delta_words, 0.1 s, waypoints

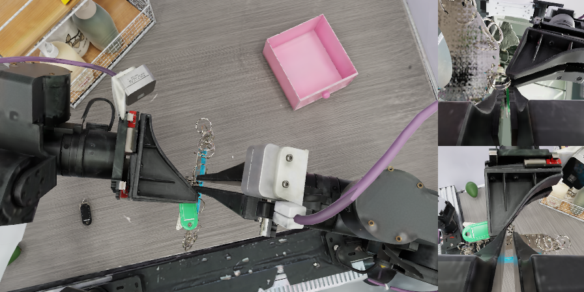R -19 400 27, -98 11 18, 18 0 98, 11. L -42 410 19, 96 26 -5, 27 -96 5, 4. Camera 764, 0 98 18, 100 0 0

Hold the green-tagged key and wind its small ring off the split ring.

R down 10 tipnear 5 cw 1 tipright 24 L right 1 near 2 tipnear 1 cw 1 close 4
